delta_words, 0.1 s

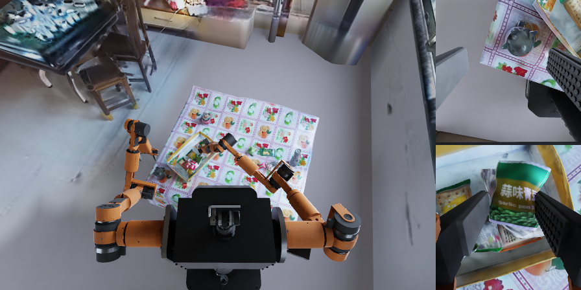R -109 1337 744, -29 82 49, 86 0 52, 42. L -402 1208 599, -1 100 -2, 100 1 0, 72. Camera 1418, -2 87 49, 100 2 0

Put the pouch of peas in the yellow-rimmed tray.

R down 6 tipaway 0 close 1
